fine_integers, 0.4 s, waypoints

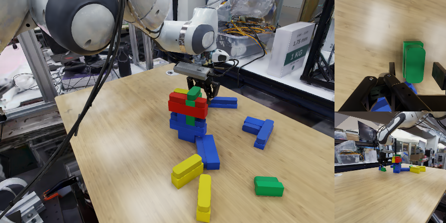R 735 139 58, -2 -1 -100, -25 97 0, 57. Camera 233 -405 494, 43 71 -55, 83 -55 -6
73474,13871,5762,3904,-30999,71,5717

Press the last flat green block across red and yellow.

73500,14286,5864,4213,-31039,30,5693
